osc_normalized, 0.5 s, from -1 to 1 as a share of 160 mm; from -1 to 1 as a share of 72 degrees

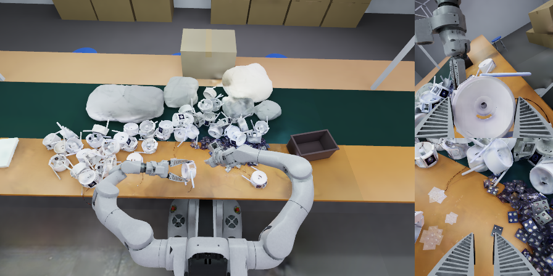R 572 -8 120, 39 32 -86, 56 -83 -5, 33. L 483 120 146, 9 -95 -30, -87 7 -49, 108. Camera -92 16 1373, 55 -1 -83, 1 -100 2

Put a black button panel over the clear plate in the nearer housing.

[0.106, -0.076, -0.185, -0.045, 0.027, -0.238, 0.43, 0.000, 0.000, 0.000, 0.000, 0.000, 0.000, -0.13]
